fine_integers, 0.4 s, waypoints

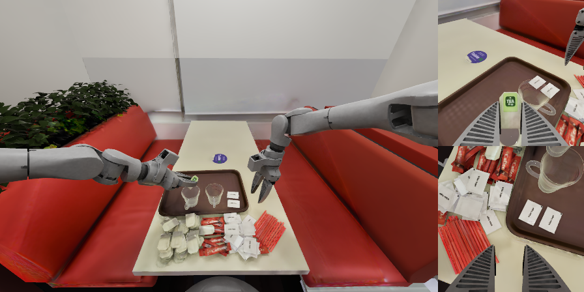R 397 -147 87, -7 20 -98, 94 34 0, 50. L 425 147 144, 54 -53 -66, -71 -70 -2, 36. Base. Camera -115 25 637, 87 0 -50, 0 -100 1
39731,-14674,8688,-17017,-24276,-1806,5039,42499,14652,14391,24061,-10156,11044,3611,0,0,0

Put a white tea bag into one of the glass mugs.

39749,-14652,8694,-17013,-24280,-1815,5101,43168,14664,9930,23626,-9781,11613,3292,-1,0,2
